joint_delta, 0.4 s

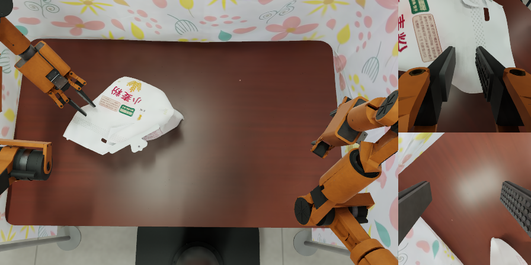R joints 135 -105 -82 -115 -38 144 92, 383 -282 274, 15 -7 -99, -83 53 -17, 71. L joints -127 -89 94 -74 -38 127 108, 457 305 180, -36 -43 -83, -78 63 1, 23. Camera 180 2 1048, 24 1 -97, 2 -100 0

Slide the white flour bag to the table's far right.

R500500500500500500500501 L468500526546512466521514
